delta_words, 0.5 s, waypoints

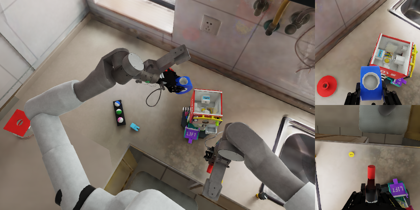R 208 802 124, 4 100 -6, -90 6 43, 20. L 84 711 408, 68 71 19, 26 1 -97, 40. Camera 1024, 0 91 41, 100 0 0

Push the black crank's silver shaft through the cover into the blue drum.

R left 25 down 30 away 17 tipaway 1 ccw 19 tipright 2 close 20 L right 104 down 20 near 40 cw 19 close 40
